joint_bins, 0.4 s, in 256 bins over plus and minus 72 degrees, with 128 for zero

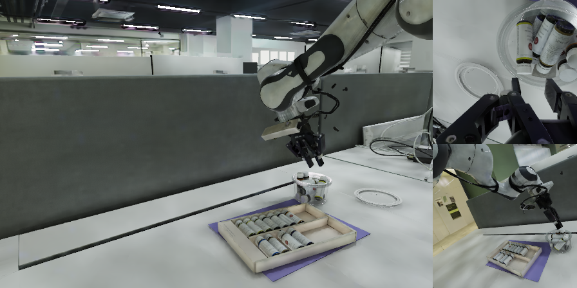R joints -13 65 2 -54 -26 103 81, 686 -250 122, -30 -35 -89, 94 3 -33, 30. Camera 150 503 393, 80 -55 -23, -57 -82 -2

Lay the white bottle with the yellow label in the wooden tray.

126 130 128 125 128 132 129 93
